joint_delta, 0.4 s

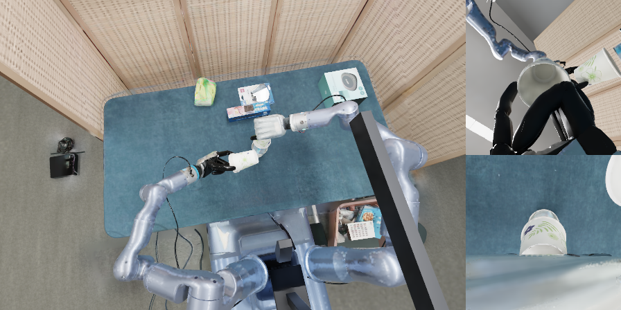R joints 85 -68 -4 -55 -135 57 36, 462 -29 239, 0 0 -100, -9 100 0, 55, tips -22 87 127, -34 131 143, -36 73 93, -45 82 72, -60 80 61. L joints -18 -90 -81 -89 -105 52 128, 364 101 245, 5 -92 38, 68 -25 -69, 72, tips 33 78 131, 46 140 137, 41 79 82, 52 86 67, 65 83 53. Camera 139 135 1113, 28 -4 -96, -15 -99 -1

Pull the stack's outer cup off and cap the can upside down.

R460435511533507493447495t500500500i500500500 L500500500500500500500496t500500500i500500500
